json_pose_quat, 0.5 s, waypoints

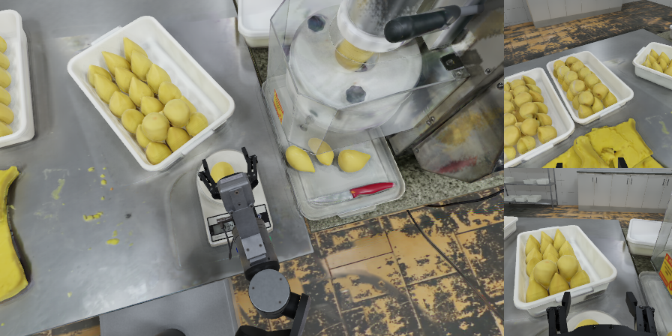R 359 -323 200, 97 9 -23, 10 -100 0, 70. L 366 432 293, 77 -29 -56, -37 -93 -3, 70. Camera 127 -323 775, 34 -7 -94, -22 -98 0
{"right": {"position": [0.359, -0.323, 0.200], "rotation": [0.030, -0.782, -0.038, -0.621], "gripper": 0.070}, "left": {"position": [0.366, 0.432, 0.293], "rotation": [0.072, 0.867, -0.173, 0.461], "gripper": 0.070}}

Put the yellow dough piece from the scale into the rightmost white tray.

{"right": {"position": [0.340, -0.312, 0.160], "rotation": [0.008, -0.798, -0.010, -0.602]}}
